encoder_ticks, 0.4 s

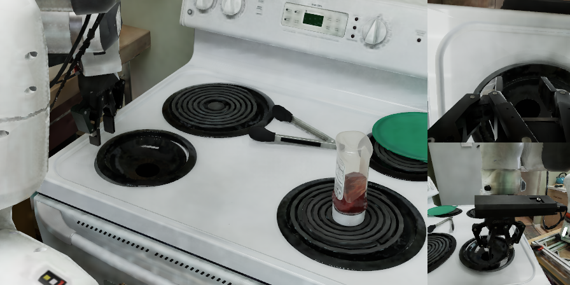R joints 69 10 31 -124 -7 135 119, 562 95 47, 4 4 -100, 96 -27 3, 45. Camera -429 -316 687, 83 16 -53, 19 -98 0
2830,2163,2401,638,1963,3590,3407,45

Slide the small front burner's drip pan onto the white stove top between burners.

2869,2259,2395,733,1902,3546,3419,45
